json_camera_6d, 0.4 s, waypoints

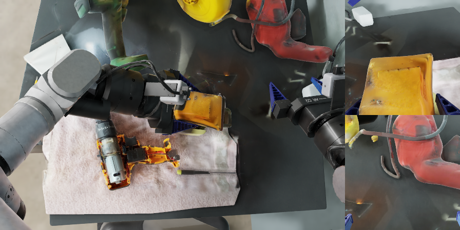R 271 -72 824, -26 -69 67, 96 -13 24, 103. L 52 -14 812, 85 18 50, -13 98 -13, 72. Camera 874, 18 -17 -97
{"right": {"position": [0.271, -0.072, 0.824], "rotation": [0.079, -0.708, -0.701, 0.961, -0.132, 0.241], "gripper": 0.103}, "left": {"position": [0.052, -0.014, 0.812], "rotation": [0.515, -0.044, -0.856, -0.128, 0.983, -0.128], "gripper": 0.072}}

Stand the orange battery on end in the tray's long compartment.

{"right": {"position": [0.271, -0.072, 0.824], "rotation": [0.079, -0.708, -0.701, 0.961, -0.132, 0.241], "gripper": 0.103}, "left": {"position": [0.055, -0.015, 0.798], "rotation": [0.509, -0.038, -0.860, -0.130, 0.984, -0.120], "gripper": 0.031}}
